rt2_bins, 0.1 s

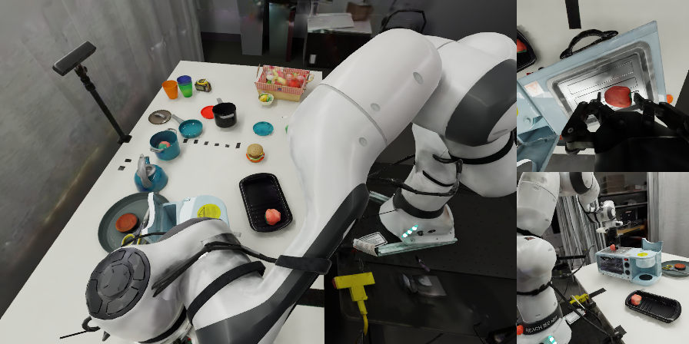R 558 408 212, -1 -1 -100, 1 100 -1, 76. Camera 411 467 823, 8 -63 -78, -99 -13 0

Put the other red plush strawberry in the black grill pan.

0 128 128 128 128 129 128 153
